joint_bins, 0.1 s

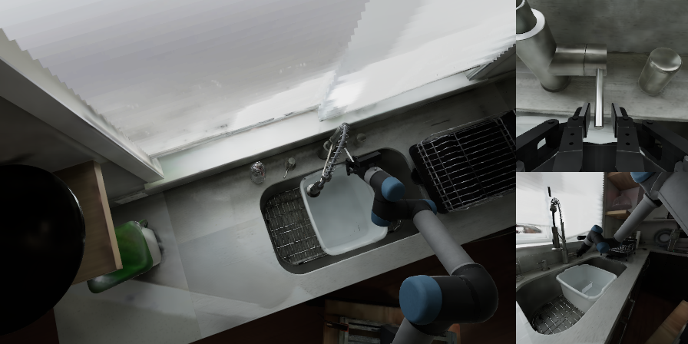R joints -173 -48 96 -175 -76 -17, 743 291 69, 56 31 -77, 48 -87 0, 25. Camera 336 648 1353, 23 3 -97, 12 -99 0

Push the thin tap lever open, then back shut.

128 128 127 128 128 128 75
